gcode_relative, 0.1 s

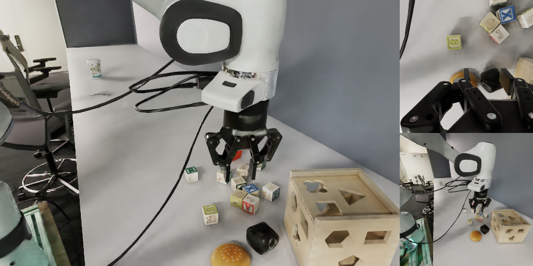R 424 -256 145, 0 6 -100, 88 -48 -3, 47. Camera 110 -574 458, 52 73 -45, 81 -59 -4

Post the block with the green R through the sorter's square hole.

G91 G1 X-4.3 Y9.6 Z-14.9 A-0.3 B0.1 C0.6 S45.8
